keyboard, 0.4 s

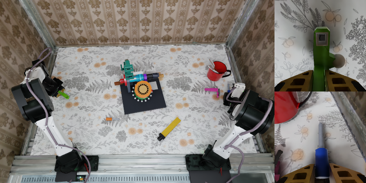R 488 948 516, 15 60 79, 98 2 -21, 15. L -452 928 532, 9 99 13, 60 -16 79, 12. Camera 965, -2 87 50, 100 2 0

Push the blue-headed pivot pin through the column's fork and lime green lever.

R> a45 r35 s19 k2 q9 l1 x15 L> d12 r16 w10 i6 e6 x12
